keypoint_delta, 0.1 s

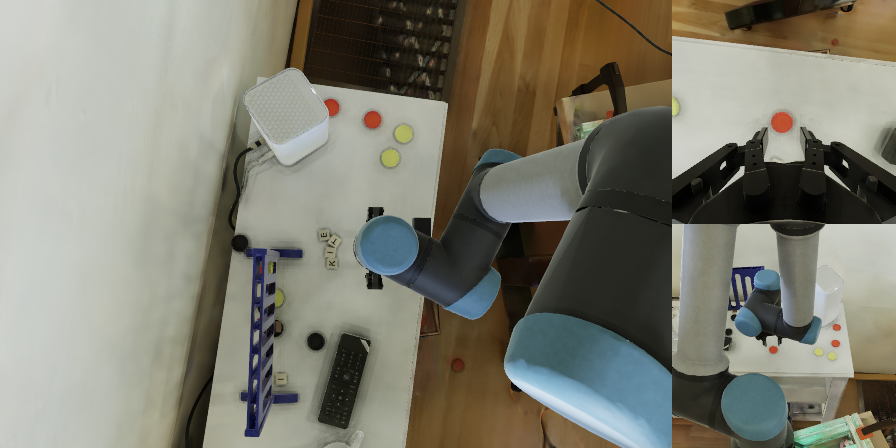R 66 1043 25, -1 100 0, -2 0 -100, 40. Camera 1088, 0 100 7, 100 0 0

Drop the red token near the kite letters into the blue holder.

R501501500500501504500500495
